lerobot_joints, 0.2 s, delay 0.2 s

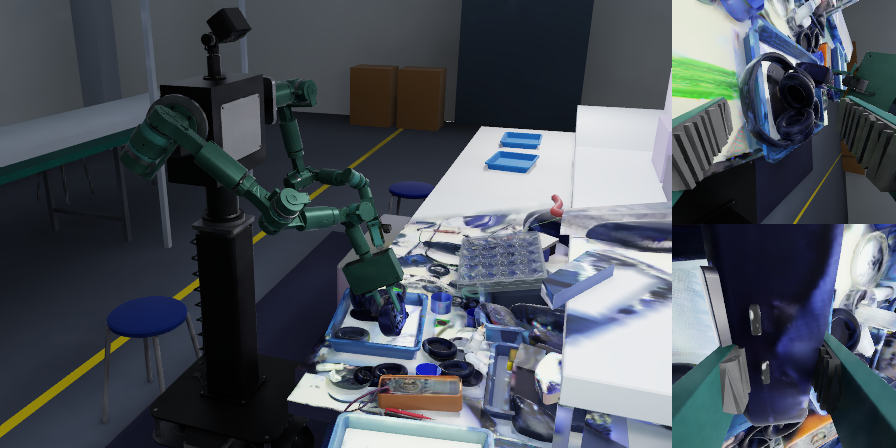R joints -39 88 27 -52 22 68 -28, 533 -91 99, 45 3 -89, 89 5 45, 31. L joints 83 80 -75 -94 -47 46 -32, 415 199 154, 45 -74 -50, -3 -57 82, 69. Camera 945 -1676 950, -32 88 -34, 94 34 0
{"right_j1.pos": -39.2, "right_j2.pos": 88.3, "right_j3.pos": 26.8, "right_j4.pos": -52.2, "right_j5.pos": 21.8, "right_j6.pos": 68.0, "right_j7.pos": -27.6, "right_grip.pos": 39, "left_j1.pos": 82.9, "left_j2.pos": 79.8, "left_j3.pos": -75.0, "left_j4.pos": -94.4, "left_j5.pos": -46.7, "left_j6.pos": 46.1, "left_j7.pos": -31.7, "left_grip.pos": 87}

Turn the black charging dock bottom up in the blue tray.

{"right_j1.pos": -47.4, "right_j2.pos": 88.2, "right_j3.pos": 15.1, "right_j4.pos": -60.3, "right_j5.pos": -8.4, "right_j6.pos": 65.8, "right_j7.pos": -1.9, "right_grip.pos": 0, "left_j1.pos": 82.9, "left_j2.pos": 79.8, "left_j3.pos": -75.0, "left_j4.pos": -94.4, "left_j5.pos": -46.7, "left_j6.pos": 46.1, "left_j7.pos": -31.7, "left_grip.pos": 88}
